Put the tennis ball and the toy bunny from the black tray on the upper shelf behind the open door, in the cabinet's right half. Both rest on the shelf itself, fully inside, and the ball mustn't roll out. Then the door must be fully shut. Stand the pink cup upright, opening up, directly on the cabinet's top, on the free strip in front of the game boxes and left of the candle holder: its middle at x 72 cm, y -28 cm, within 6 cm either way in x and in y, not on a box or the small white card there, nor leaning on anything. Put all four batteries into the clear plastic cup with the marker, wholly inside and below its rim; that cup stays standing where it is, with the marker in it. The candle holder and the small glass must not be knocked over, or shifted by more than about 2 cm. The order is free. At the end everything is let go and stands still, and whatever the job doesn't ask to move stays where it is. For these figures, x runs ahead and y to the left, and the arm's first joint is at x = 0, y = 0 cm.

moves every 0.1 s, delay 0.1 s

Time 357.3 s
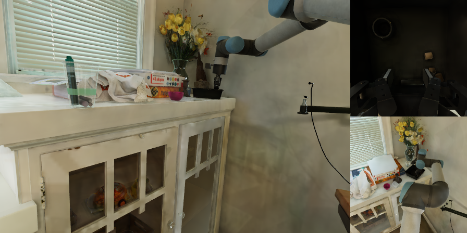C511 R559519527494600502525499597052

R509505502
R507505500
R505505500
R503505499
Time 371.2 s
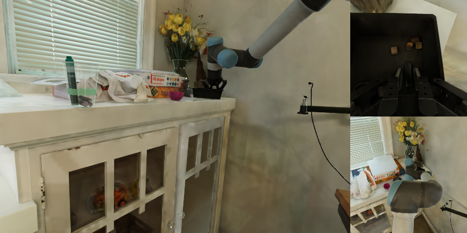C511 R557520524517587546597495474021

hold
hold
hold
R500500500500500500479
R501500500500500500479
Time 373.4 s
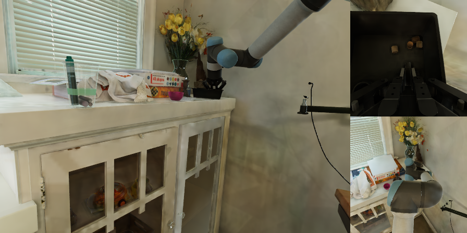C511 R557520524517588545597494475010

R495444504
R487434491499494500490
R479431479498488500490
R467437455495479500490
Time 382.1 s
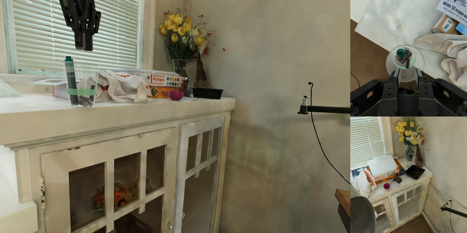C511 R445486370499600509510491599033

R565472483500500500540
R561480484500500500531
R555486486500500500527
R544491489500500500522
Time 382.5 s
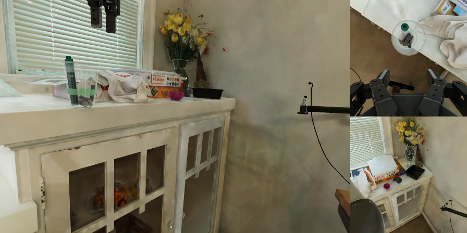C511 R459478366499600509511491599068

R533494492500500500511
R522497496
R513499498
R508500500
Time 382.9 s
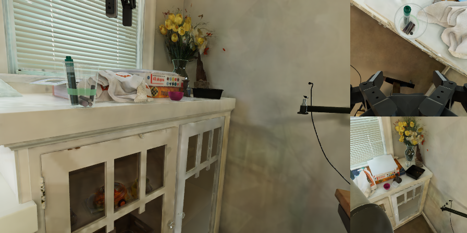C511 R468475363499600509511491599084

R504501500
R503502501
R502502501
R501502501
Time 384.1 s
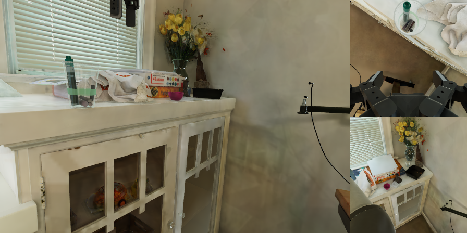C511 R469476363499600509511491599084

hold
hold
hold
hold
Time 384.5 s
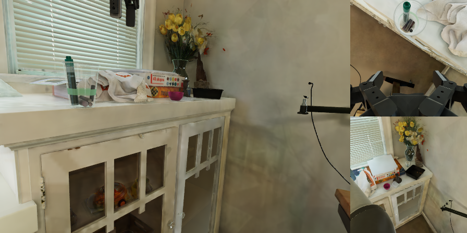C511 R469475363499600509511491599084

hold
hold
hold
hold
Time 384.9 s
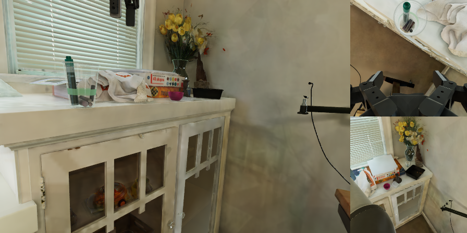C511 R469475363499600509511491599084

done
